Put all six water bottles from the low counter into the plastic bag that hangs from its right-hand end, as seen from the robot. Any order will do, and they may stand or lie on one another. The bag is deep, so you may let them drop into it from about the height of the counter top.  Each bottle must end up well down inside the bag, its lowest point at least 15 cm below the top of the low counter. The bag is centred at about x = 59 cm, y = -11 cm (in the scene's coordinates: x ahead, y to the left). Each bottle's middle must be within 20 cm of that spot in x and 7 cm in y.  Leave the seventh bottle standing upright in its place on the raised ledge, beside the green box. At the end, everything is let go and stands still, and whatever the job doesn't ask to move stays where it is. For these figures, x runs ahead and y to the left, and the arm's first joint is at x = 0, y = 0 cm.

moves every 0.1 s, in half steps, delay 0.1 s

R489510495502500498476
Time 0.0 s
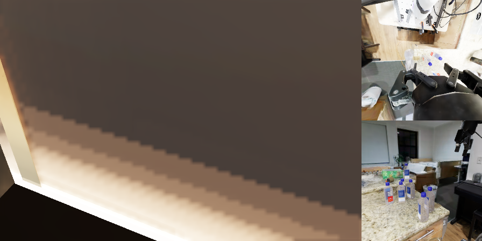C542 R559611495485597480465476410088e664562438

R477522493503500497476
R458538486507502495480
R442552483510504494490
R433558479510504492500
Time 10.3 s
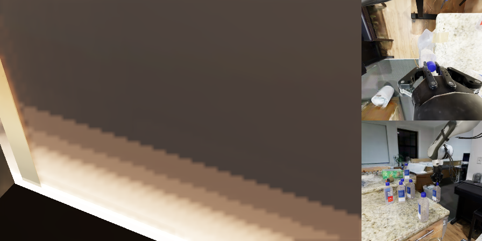C542 R515676531502600501457502410031e598555466

R486532497497496505490
R484532496497496505490
R484532496497496505490
R486526497497496503534
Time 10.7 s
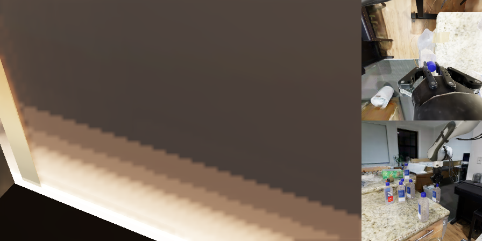C542 R515678531502600501457502410031e597555467

R486520497497494503534
R484516498499494504534
R484514498499494506525
R484512496499496506515
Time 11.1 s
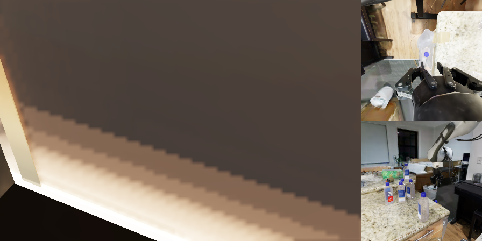C542 R515679531502600501457502410059e596556467

R486514497497496503506
R489512495
R490510498
R492504498
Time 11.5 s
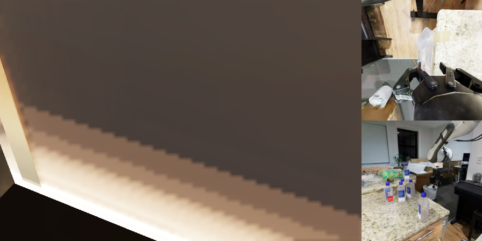C542 R514681531501600500458500409065e596556467

R496500501
R497496503
R497496503
R499496504
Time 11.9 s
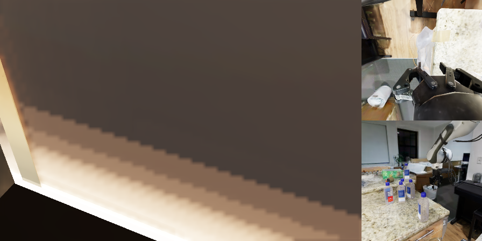C542 R513681530500600500459500409065e595556468

hold
hold
hold
hold
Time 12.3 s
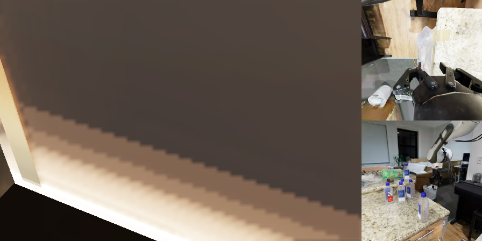C542 R513681531500600500458500409065e595556468

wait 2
R492488492
R480476487
R466456480500500502500
R455442473
R448432466502502502500
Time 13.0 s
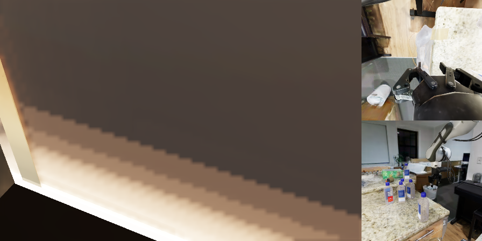C542 R509677529499600500460499408065e595556467

R447426461
R444426456503506503500
R444430456503506503500
R442438456504506501500
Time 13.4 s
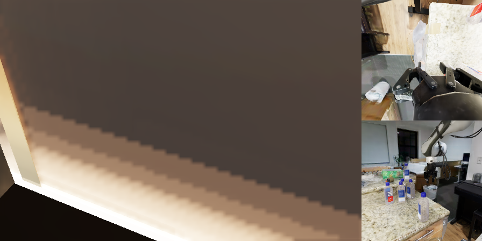C542 R499668524497600500461499408065e595556466

R442446456502506500500
R438456457504506501500
R432466458504506501500
R427478459504506501500
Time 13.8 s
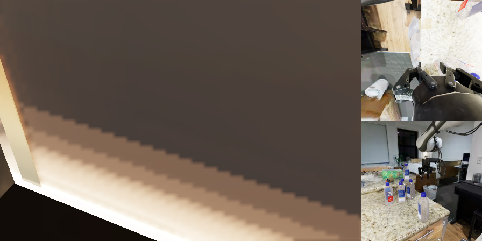C542 R489660517494600501461498408065e593556464

R423490460504506501500
R421500459504506501500
R423506462504508499500
R442506474504508499500
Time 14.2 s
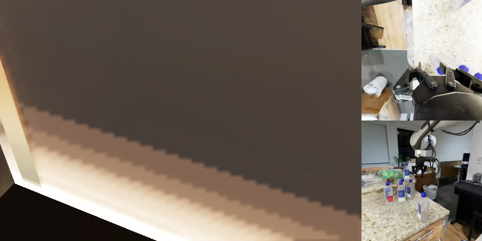C542 R478658510492600501461498408065e589558464

R449506480504506499500
R456504486504506499500
R460502487504506499500
R464502486505506497500
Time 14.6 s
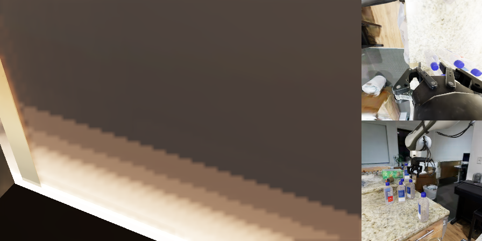C542 R471659507491600501461498408065e584561464

R474502488505506497500
R477502491505506497500
R483502494505506497500
R483502494505506497500
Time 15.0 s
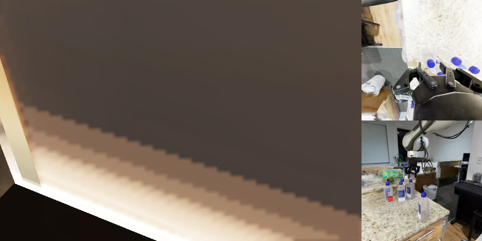C542 R467659505491600501461497408065e582562464

R483502494507506497500
R483502492507506497500
R485500493507506497500
R491500496505506497500
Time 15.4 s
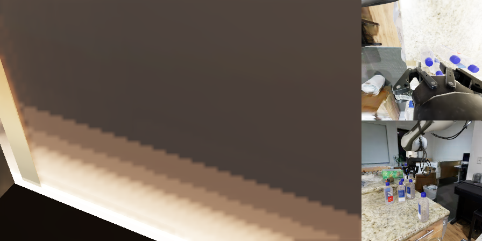C542 R464660503490600501461497408065e580563464

R494500501505506497500
R499500504505506497500
R500500502505506497500
R502500502505506497500
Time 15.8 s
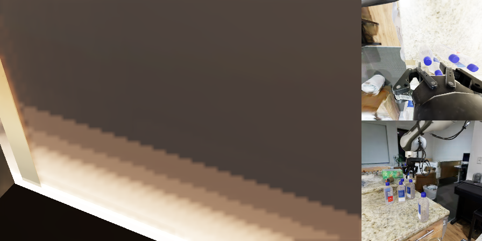C542 R463660503490600501461497408065e579563464

R502500502505506497500
R502500502505504497500
R502516502
R501530504
